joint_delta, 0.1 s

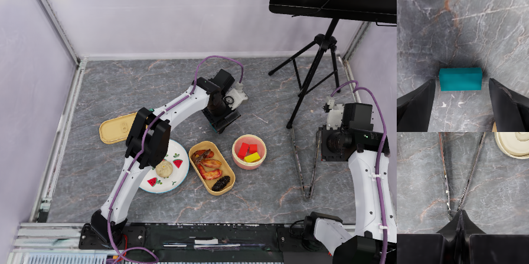R joints -12 60 56 -59 -5 -10, 216 -335 157, 47 0 -88, 0 -100 0, 0. L joints -38 141 122 -53 7 20, 405 -24 20, 17 -29 -94, -86 -52 1, 65. Camera -169 7 969, 49 3 -87, 1 -100 -3

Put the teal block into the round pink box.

L499501495511498499501
